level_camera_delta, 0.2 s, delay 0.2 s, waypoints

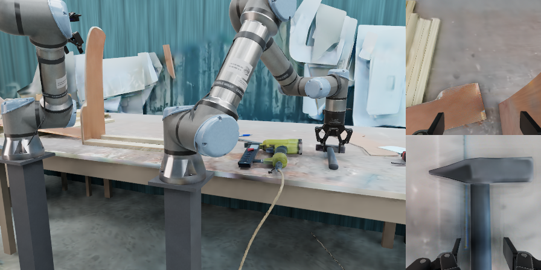R 530 300 1185, 4 99 10, 94 0 -35, 53. L -640 -109 1535, 18 86 47, 93 1 -37, 88. Camera 328, 0 20 98, 100 0 0

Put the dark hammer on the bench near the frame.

R499509501500500500460
